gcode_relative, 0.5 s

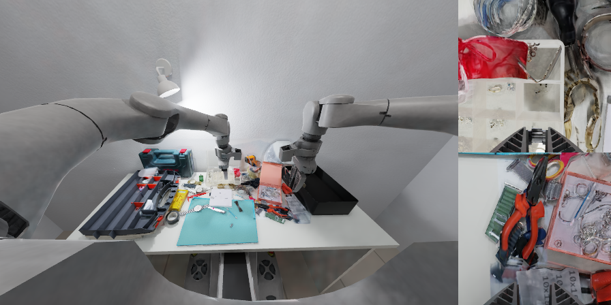R 189 -269 155, 0 0 -100, 100 -4 0, 26. L 379 42 49, 14 -5 -99, -99 -5 -14, 15. Base. Camera -238 24 585, 86 0 -50, 0 -100 0

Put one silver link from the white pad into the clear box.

T1 G91 G1 X0.0 Y0.0 Z0.0 A0.0 B0.0 C0.0 S26.4
T2 G91 G1 X0.4 Y-3.0 Z-4.0 A-0.4 B-0.3 C-0.3 S30.0
